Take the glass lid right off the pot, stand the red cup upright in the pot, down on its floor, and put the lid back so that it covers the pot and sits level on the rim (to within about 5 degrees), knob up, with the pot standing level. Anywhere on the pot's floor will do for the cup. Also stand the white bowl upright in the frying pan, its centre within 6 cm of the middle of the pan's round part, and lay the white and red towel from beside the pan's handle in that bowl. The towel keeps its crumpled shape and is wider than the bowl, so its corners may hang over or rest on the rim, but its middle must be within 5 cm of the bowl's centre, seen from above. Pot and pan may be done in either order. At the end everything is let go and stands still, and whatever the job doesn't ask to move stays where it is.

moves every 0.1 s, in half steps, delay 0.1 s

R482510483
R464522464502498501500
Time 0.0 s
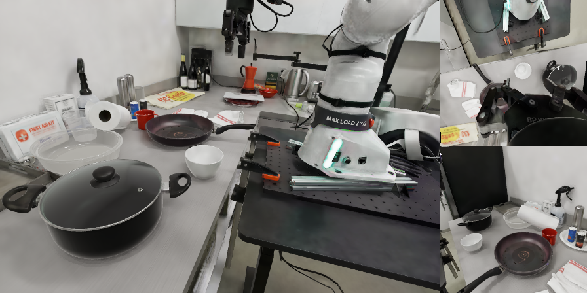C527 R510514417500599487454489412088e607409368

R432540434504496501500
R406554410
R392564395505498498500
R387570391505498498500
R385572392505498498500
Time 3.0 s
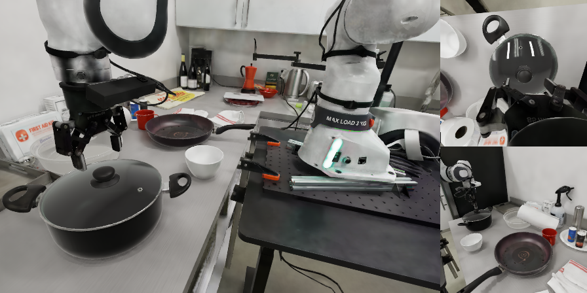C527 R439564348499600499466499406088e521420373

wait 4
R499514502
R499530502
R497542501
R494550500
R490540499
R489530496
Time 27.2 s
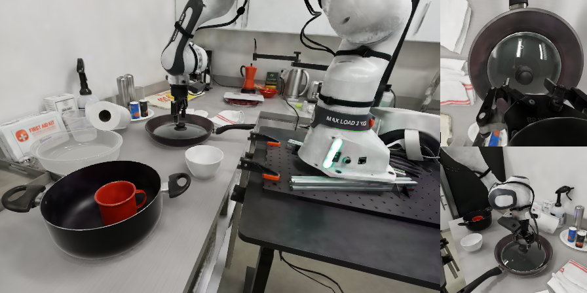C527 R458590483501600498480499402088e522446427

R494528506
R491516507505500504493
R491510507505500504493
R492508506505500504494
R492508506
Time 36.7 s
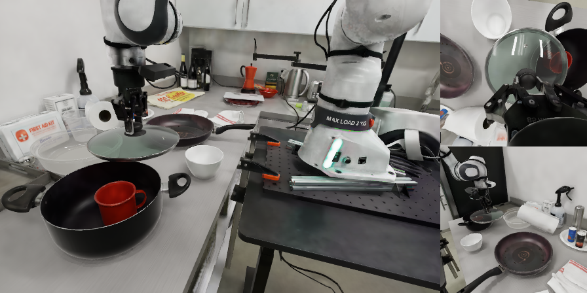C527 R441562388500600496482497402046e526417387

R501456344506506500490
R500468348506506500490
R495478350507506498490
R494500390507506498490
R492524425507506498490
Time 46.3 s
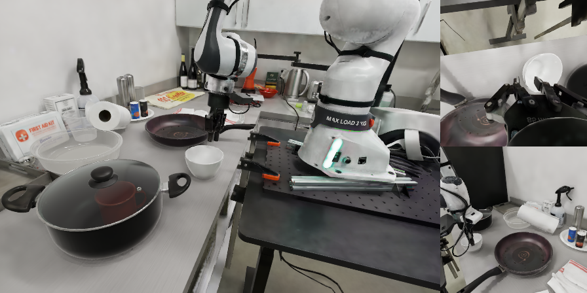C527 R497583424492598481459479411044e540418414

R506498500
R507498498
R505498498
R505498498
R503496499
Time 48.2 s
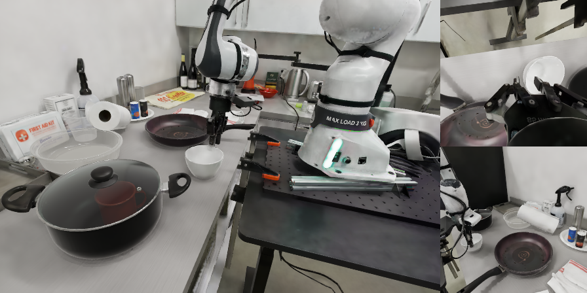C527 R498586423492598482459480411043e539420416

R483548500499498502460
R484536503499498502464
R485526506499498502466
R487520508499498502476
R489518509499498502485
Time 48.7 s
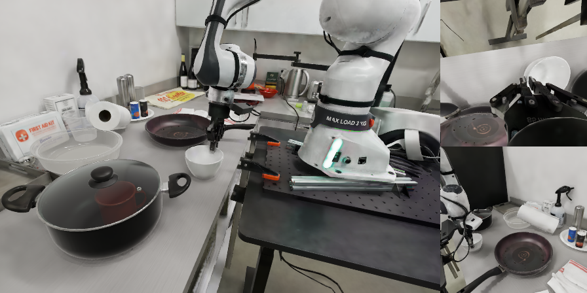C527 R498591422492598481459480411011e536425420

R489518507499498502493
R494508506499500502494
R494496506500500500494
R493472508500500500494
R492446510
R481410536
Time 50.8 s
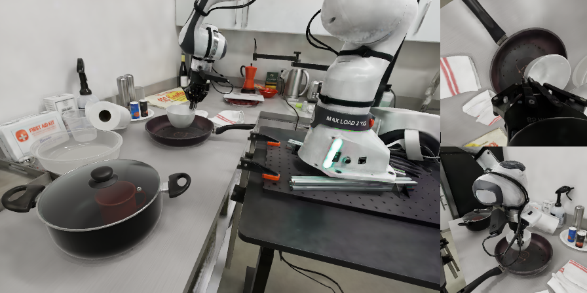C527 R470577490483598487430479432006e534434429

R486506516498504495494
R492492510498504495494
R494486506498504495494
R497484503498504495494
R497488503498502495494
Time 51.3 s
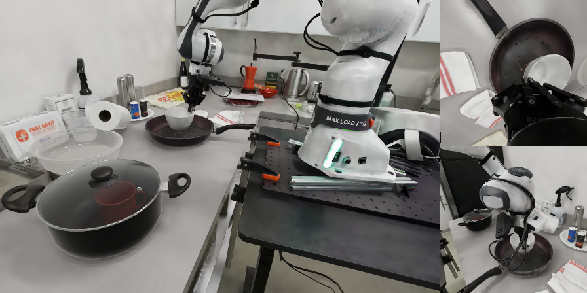C527 R468580493483598486429478433006e532439432

R500492500
R501496498
hold
hold
hold
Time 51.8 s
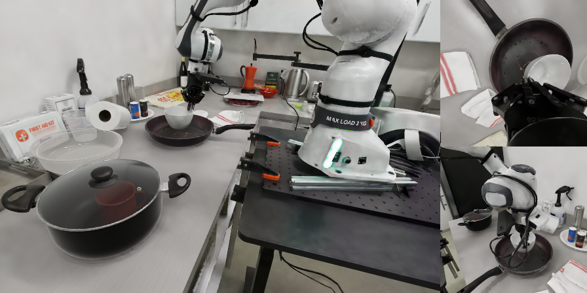C527 R467579493485598486428479434006e531440431

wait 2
R502526501
R499552504
R498568506
R494574511
R490566516
R490554518505500504494
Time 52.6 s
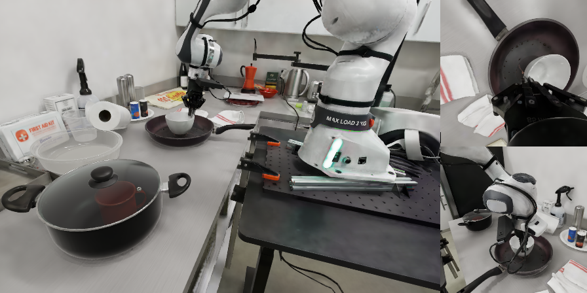C527 R469586492487598484427479435006e530443433

R488536517505500504494
R488522515505498504494
R489520513505498504531
R490518509505498504531
R492518510505498504530
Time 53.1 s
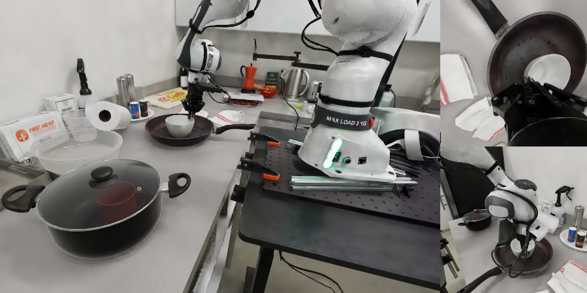C527 R468589493487598484427480435012e529446434

R493520508503498503520
R498490506503498503511
R502456507
R535424527502502501510
R569398545503504497511
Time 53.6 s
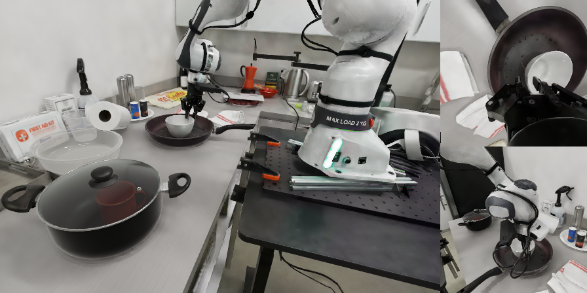C527 R467589495485598487427480434038e529446434

R614412561503508492521
R646436567503510491513
R661462566502512488525
R662480564502510488516
R656488562502510488526
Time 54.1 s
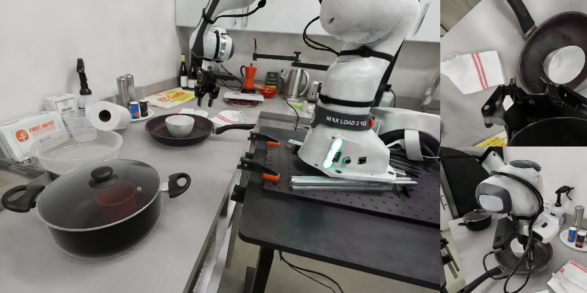C527 R486578512489599494422487439063e536440435

R650488562502510488520
R647486565501510490512
R643486569501510490500
R638500573501510490500
R635516576502510488500
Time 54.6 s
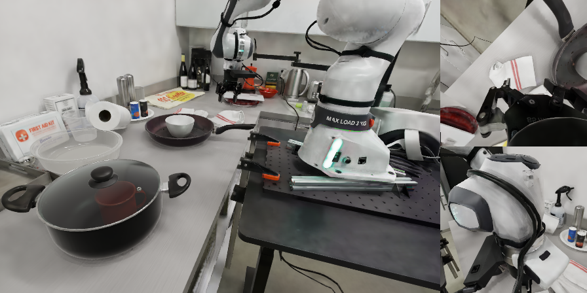C527 R514577528496600499416496446087e543440439

R597542557501506492500
R563564537
R528554518
R509534510
R501514509
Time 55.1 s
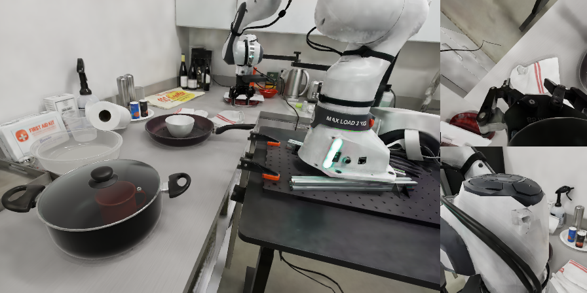C527 R530583536500600500414500450087e546446444

R499500508
R500496506
R501498503
hold
R503500497
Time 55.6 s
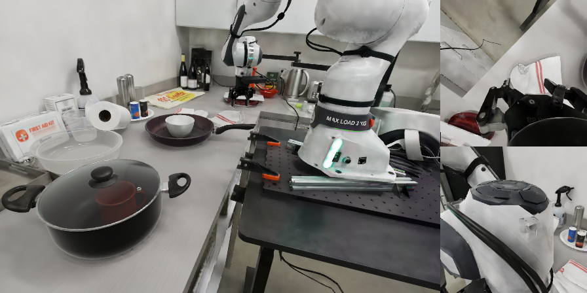C527 R530584537500600500414500449087e546448445

R503500497
hold
hold
R499500497
R497500497
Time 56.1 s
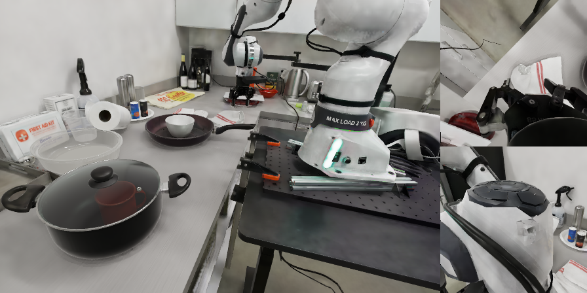C527 R530584537500600500414500449087e546448445

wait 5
R502516501
R503532503
R504548508498498499500
R502558513
R500556517
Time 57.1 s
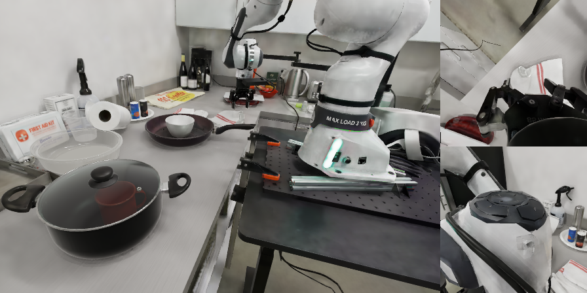C527 R531588536500600499414499448087e547450446

R498550518
R495542520
R495538520
R495526520506498502460
R495518520506498502460
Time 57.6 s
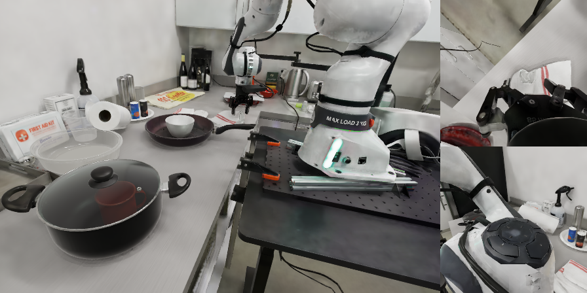C527 R531596536501600497415499448086e546456448

R496510518506500502460
R496506518506500502460
R497504516506500502460
R496506511504500501460
R497514501502500501460
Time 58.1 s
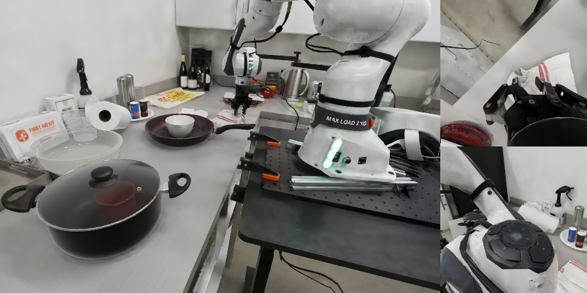C527 R531595539500600499415499448045e547457449

R498526495500500500460
R496508492500500500464
R496490492500500500464
R493458489500500500464
R491428484
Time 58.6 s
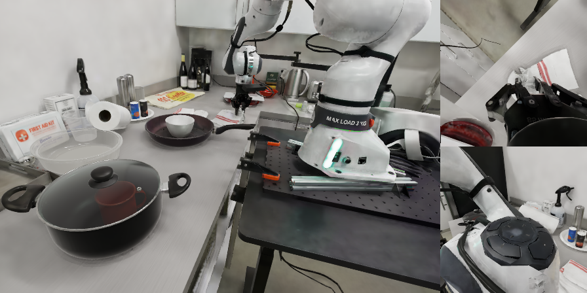C527 R531594539499600499415499448036e547455448

R485384476
R483346464
R485320457
R492312449
R496314444498502495490
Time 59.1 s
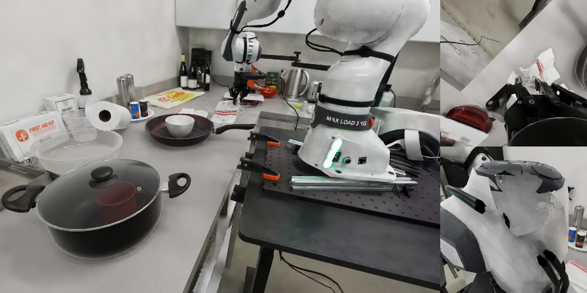C527 R526577540497600501416498446036e547445443

R499320441498504493490
R489332428498506493490
R475344419498506493490
R454376401498506493490
R437402387498506493490
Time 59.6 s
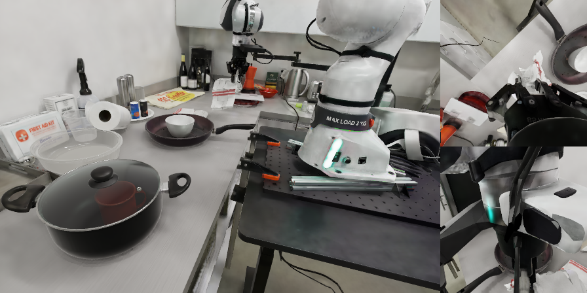C527 R520547533497600501417498445036e549427431

R425440375498506493490
R420464371498508493490
R419480373498508493490
R420484377500508494490
R418486383501506496490
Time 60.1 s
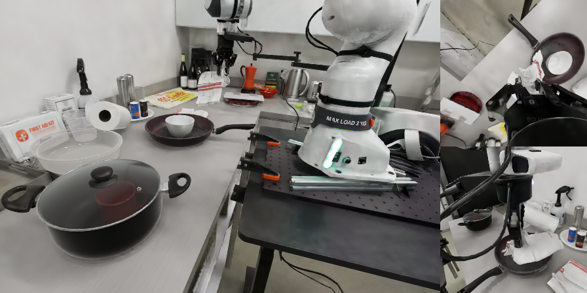C527 R501539514498600498416498445036e546419419

R416484386503506497490
R415484390505506498490
R415484390505506498490
R413484392505508498490
R415484392505508498490
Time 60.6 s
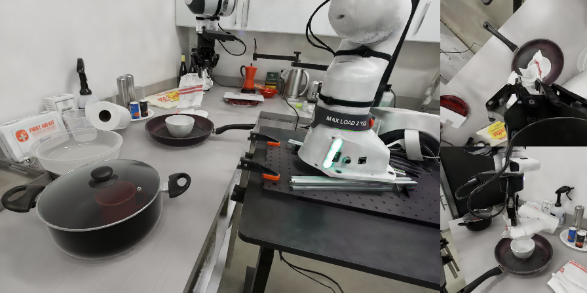C527 R481540493499600497417497445036e543416411

R413484396507506498490
R415484397507506498490
R414486398507506498490
R414486400505508498490
R431486419505508498490
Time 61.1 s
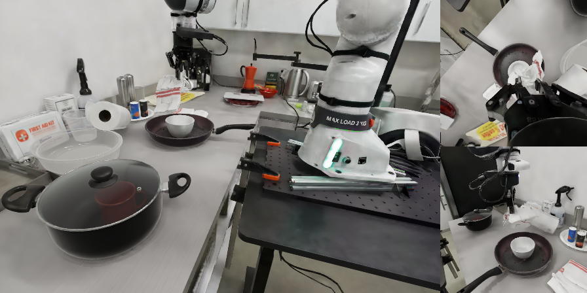C527 R460540473499600497417498445036e538415406

R445488439505506498490
R470488471505506498490
R489488494507506498490
R500490506505508498490
R503490510505508498490
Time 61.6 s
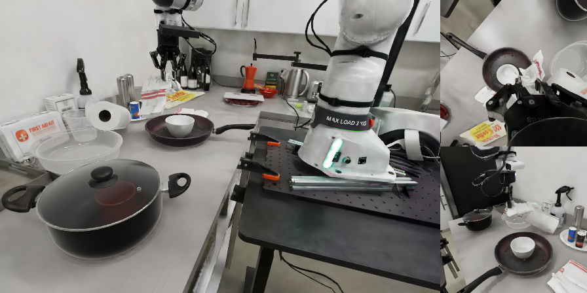C527 R451539462499600497417497445036e536415402

R503490510505506498490
R503490510505506498490
R504492508505506498490
R505494504
R504494501
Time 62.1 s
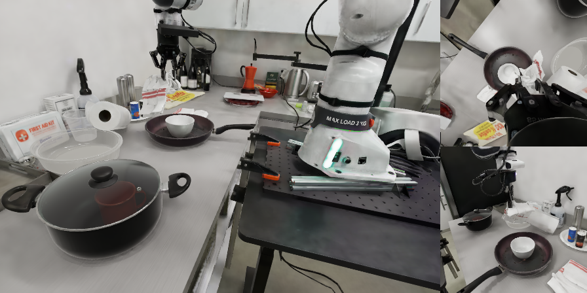C527 R451539463500600499415499447036e536415402

R503496499
R501496496
R501496496
R503496497
R503498497
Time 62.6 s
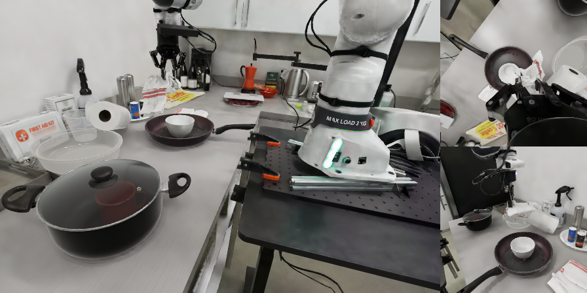C527 R451538464500600500415500448036e536415402

R505500498
R505500498
R505502498
R505502498
R503528492
R500556487
R499584489
R496606494
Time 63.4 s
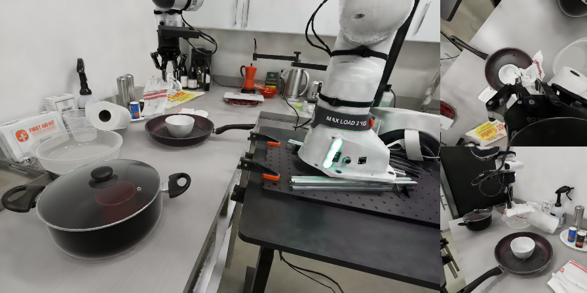C527 R452541462501600499415500448036e535416402

R509608516
R524600536
R539580558
R549564572
R554556578498496506490
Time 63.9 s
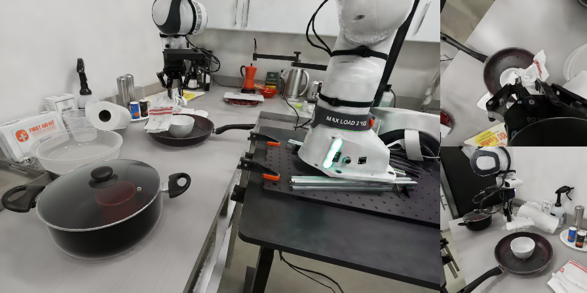C527 R458557466502600500414502449036e530421407

R554552576498496506490
R549558568498496506490
R541564559497496508490
R524570542497496508490
R508574526498498506490
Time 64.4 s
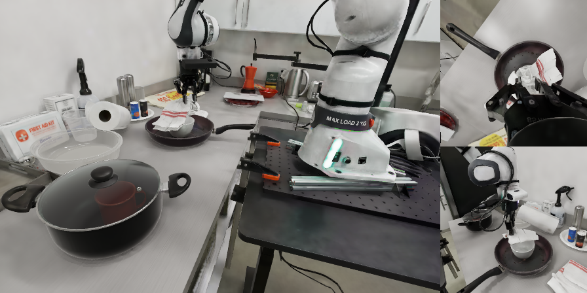C527 R470565478503600500414502448036e531424413

R495556515498498506490
R485538507498498506490
R480522508497498508490
R480514510499498508490
R480512510499496508490
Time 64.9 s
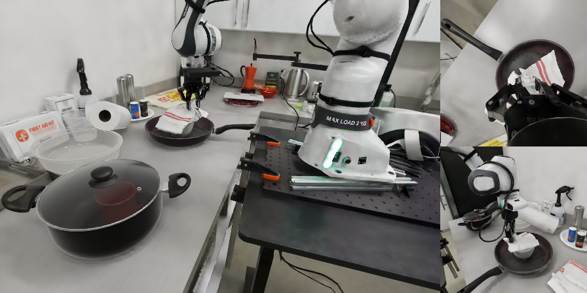C527 R473572480503600500414503449036e529427416

R480512510497496508490
R485514507498498506490
R489512507
R494510504
R497504503
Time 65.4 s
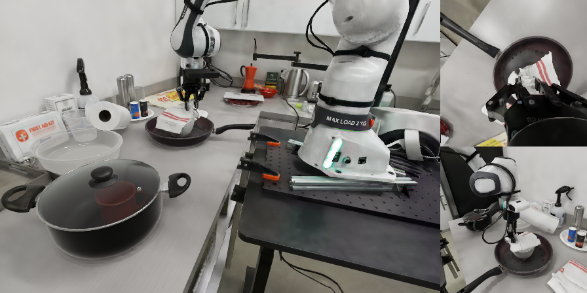C527 R470573481500600500415500448036e528429418

hold
hold
R501496498
R503498497
R503498497
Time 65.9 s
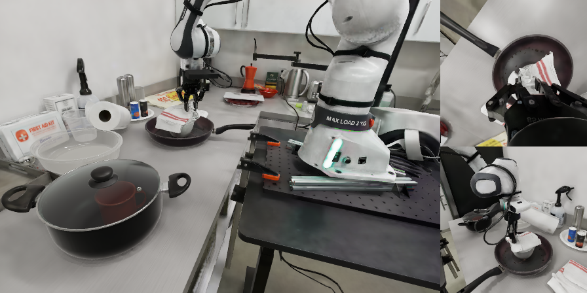C527 R470574481499600500415499447036e528429418

R503498497
R503498497
R503498497
R503498497
R503498497500500500540
R503496497500500500540
R503496497500500500540
R503496497500500500539
R503470497500500500530
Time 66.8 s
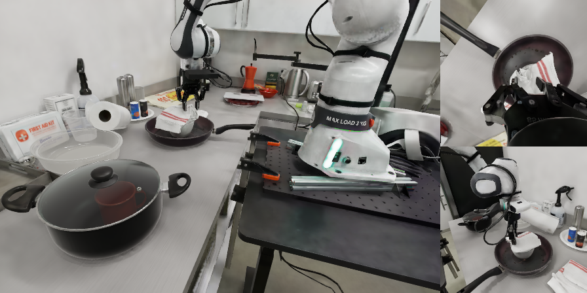C527 R470574481499600500415499447057e528429418

R504442495500500500521
R513412486500500500512
R526392473
R551382450
R571380429
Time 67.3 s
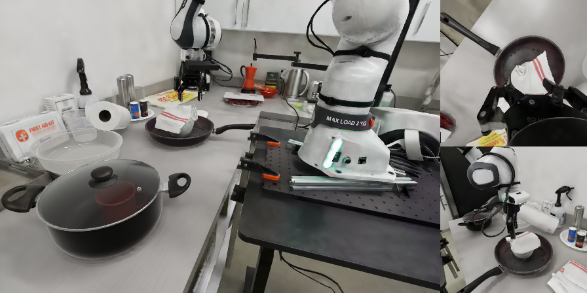C527 R469563481497600500415498448083e533423414

R590388411500500494500
R602396402500500494500
R593416409500500494500
R581432424500502494500
R557456450502502494500
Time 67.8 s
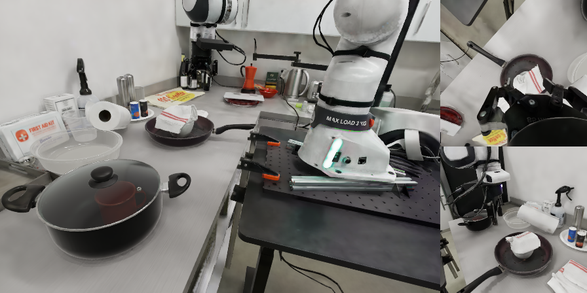C527 R481545468497600499416497446083e548410401

R538476471502504494500
R524490487502504494500
R516496495502504494500
R511498499502504494500
R510496501502504494500
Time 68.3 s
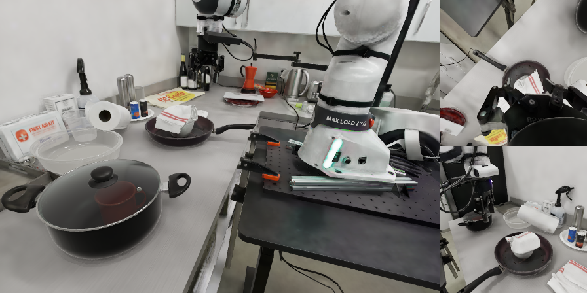C527 R486541462497600499416497446083e555406396

R506496500
R504496499
R502496501
hold
hold
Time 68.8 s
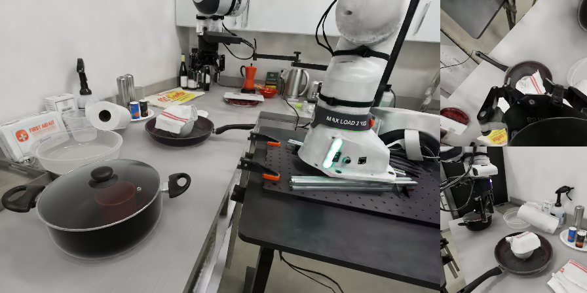C527 R487541463499600500415499448083e555406396

hold
hold
hold
hold
hold
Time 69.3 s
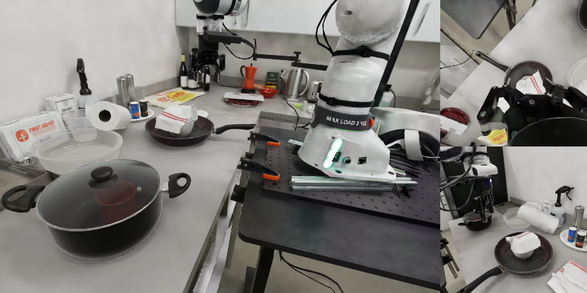C527 R487541463499600500415499448083e555406395

hold
hold
hold
hold
hold
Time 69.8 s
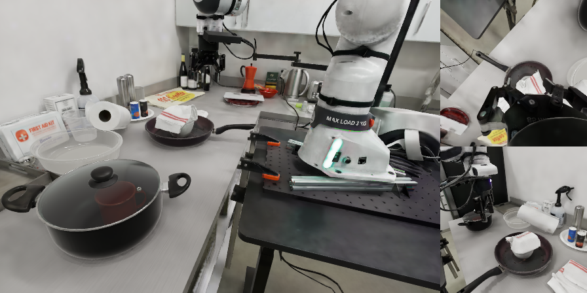C527 R487541463499600500415499448083e555406395

hold
hold
hold
hold
hold
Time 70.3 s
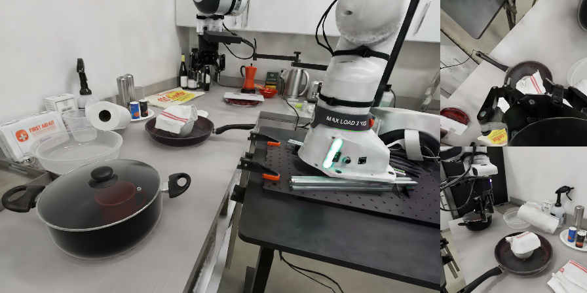C527 R487541463499600500415499448083e555406395

done
